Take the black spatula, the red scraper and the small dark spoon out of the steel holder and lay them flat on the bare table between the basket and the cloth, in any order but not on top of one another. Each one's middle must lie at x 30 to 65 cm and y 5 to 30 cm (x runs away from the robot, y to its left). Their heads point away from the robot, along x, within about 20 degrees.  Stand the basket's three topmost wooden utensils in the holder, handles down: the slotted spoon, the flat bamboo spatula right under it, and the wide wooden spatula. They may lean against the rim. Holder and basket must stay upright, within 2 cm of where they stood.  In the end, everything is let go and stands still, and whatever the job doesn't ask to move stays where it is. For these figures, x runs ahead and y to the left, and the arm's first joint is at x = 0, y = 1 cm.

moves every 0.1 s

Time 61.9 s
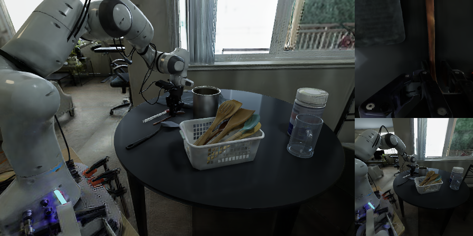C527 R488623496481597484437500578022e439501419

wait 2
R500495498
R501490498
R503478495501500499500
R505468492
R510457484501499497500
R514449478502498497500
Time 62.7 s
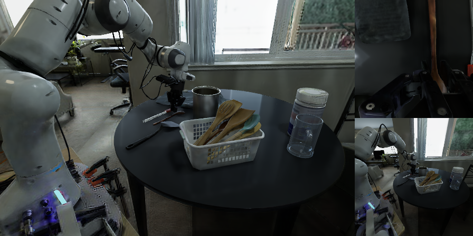C527 R491614494483597485437501578022e438496416

R519445471502498496500
R522444465503498496500
R523448463503497496500
R523454462503497496500
R522461463503497496500
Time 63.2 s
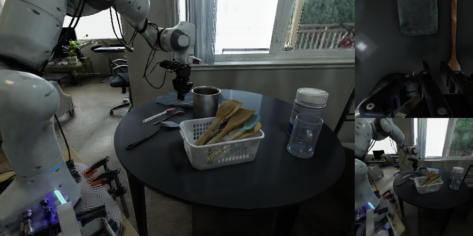C527 R501593484489599488436503577022e436483407

R521467465503497496500
R522472468504497496510
R524475470504497496510
R527478471505497495524
R529481471505497494516
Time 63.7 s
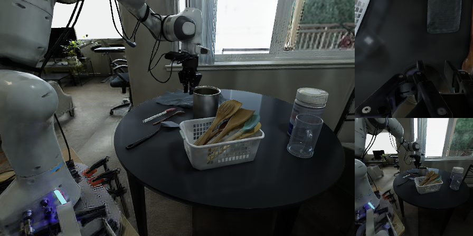C527 R511582472494599490435504576039e435475398

R530484470505497494528
R531486470505496494519
R532488470505496494522
R533490470505496494512
R534491471505496494511
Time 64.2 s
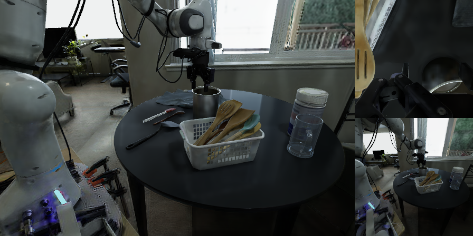C527 R523576459500600494434504575072e435471391

R534492471505496494500
R535492471504496494500
R534492472504497494500
R525495481503497495500
R522495484503497496500
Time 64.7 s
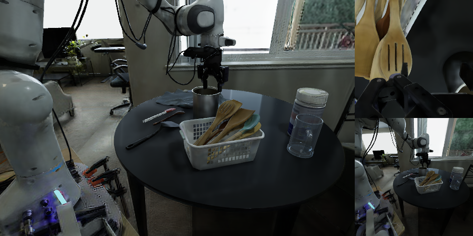C527 R535573448504600497432505574073e436469387

R520495486503497496500
R520495487504497496500
R517496490503497496500
R515497491503498496500
R513497494503498497500
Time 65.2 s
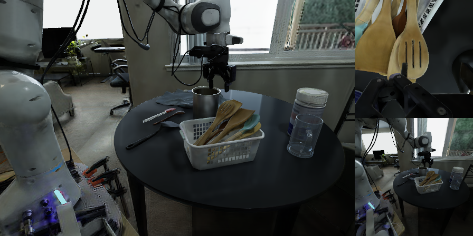C527 R540571443507600498432506573073e437468385

R512498495503498497500
R511498496503498497500
R511498496503498497500
R509499498503498497500
R509498498503498497500
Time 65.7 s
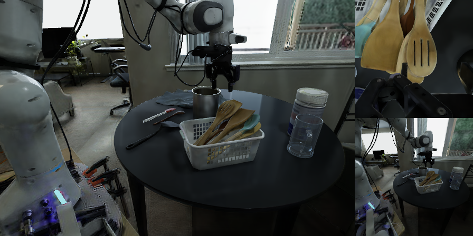C527 R543570440508600499431507572073e437468384

R509498498503498497500
R508498499503498498500
R506499500503498498500
R505500502503498498500
R504501503503498498500
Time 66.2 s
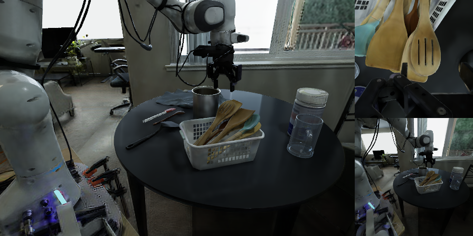C527 R544569439509600499431507572073e437468384

R504501504503498498500
R504501503503499498500
R502501503
R500500503
R499500503
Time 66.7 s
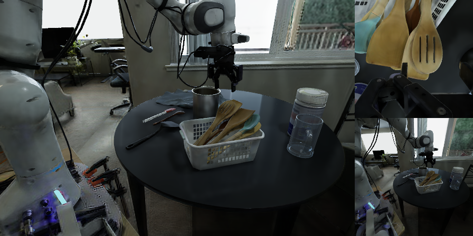C527 R545569439511599501430507572073e437468383

R499500503
hold
hold
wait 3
R501505499
R501510499499500499500
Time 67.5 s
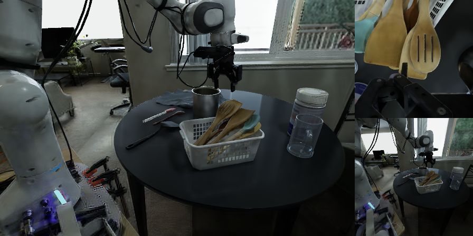C527 R545570440511599502430506572073e437468383

R502521499498500497500
R504530499498500496500
R505535499497501496500
R507534499497501497500
R507527499496501497500
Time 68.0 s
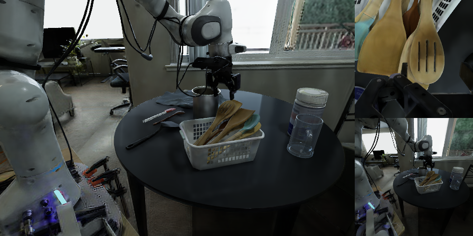C527 R545579439513599502430508571073e439469384

R508523500497501498500
R507519501497501498500
R507516501497501498500
R507514501497501498500
R507513501498501498500
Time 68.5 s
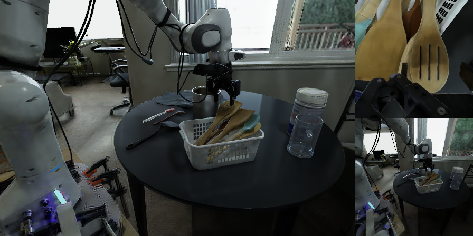C527 R546584439514599501430509571073e440471386

R507513501
R506513501
R506513501
R506512501
R506509501
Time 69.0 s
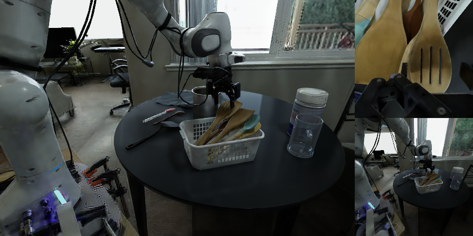C527 R546587439515599501430509571073e441472387

R506507501
R505506501
R505505501
R505505501
R505504501
R505503501
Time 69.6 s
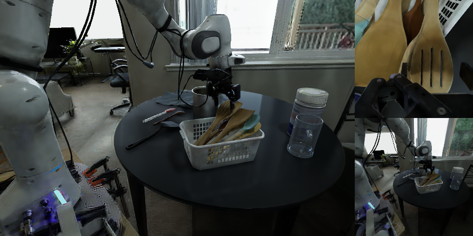C527 R546588439515599501431510571073e442472388

R505501501
R504499501
R503499501
R501499500499500500460
R500499500499500501460
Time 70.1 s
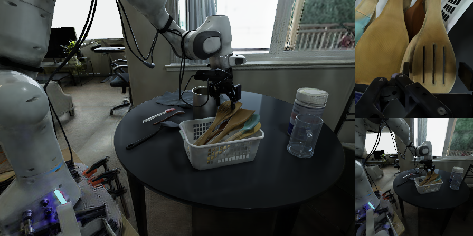C527 R548589439516599500431511572065e442473388

R499500499499500501460
R498500499499500501460
R497500499499500501460
R497500499500500501460
R498500499
R498500499
R498500499
R498500499
R498500499
R498500499
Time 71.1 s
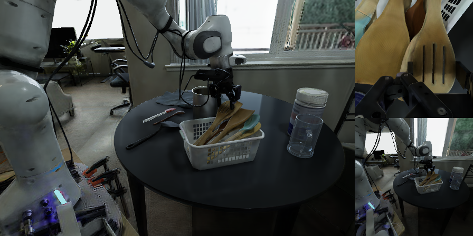C527 R548589439516599499431511572060e442473388

R498500499
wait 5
R499494502
R500489504
R501477510502500499490
R502466515503500498490
R503452525505500497490
R503443533506500497490
